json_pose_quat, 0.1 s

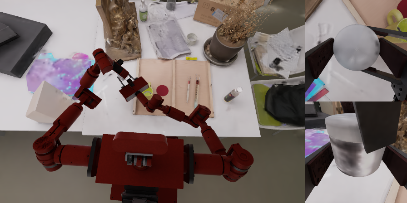R 496 174 192, 74 63 -21, 65 -76 0, 60. L 499 175 229, 23 -17 -96, -58 -82 0, 60. Camera -2 -32 1166, 33 1 -94, 6 -100 1
{"right": {"position": [0.496, 0.174, 0.192], "rotation": [0.217, -0.731, -0.268, -0.589], "gripper": 0.060}, "left": {"position": [0.499, 0.175, 0.229], "rotation": [0.045, 0.943, -0.299, 0.136], "gripper": 0.060}}

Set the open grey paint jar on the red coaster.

{"right": {"position": [0.496, 0.173, 0.191], "gripper": 0.019}, "left": {"position": [0.500, 0.175, 0.229], "rotation": [0.033, 0.966, -0.216, 0.140], "gripper": 0.020}}
